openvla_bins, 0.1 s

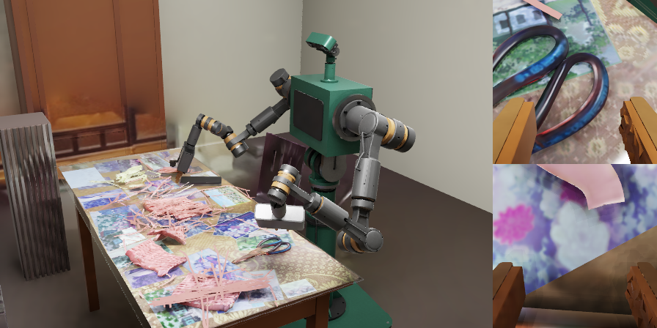R -295 61 2186, -38 88 29, -8 -34 94, 33. L 111 199 1589, 11 41 91, 99 5 -15, 27. Camera 832, 0 -94 -34

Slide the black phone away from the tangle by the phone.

132 128 128 128 126 128 112 128 128 128 128 128 128 95
